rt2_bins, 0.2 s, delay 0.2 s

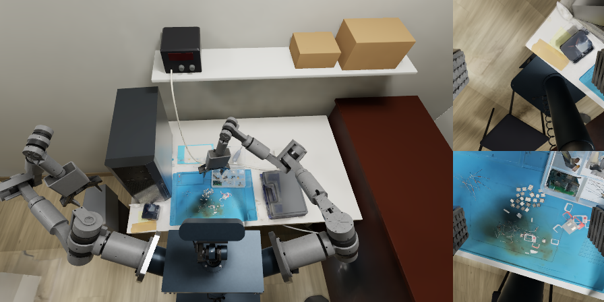R 380 29 160, -5 19 -98, 26 -94 -20, 81. L 199 502 325, -4 -3 -100, 68 -73 0, 81. Camera -134 -25 1243, 51 -1 -86, 0 -100 2

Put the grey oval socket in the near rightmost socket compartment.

0 110 139 119 117 128 113 0 128 128 128 128 128 128 0
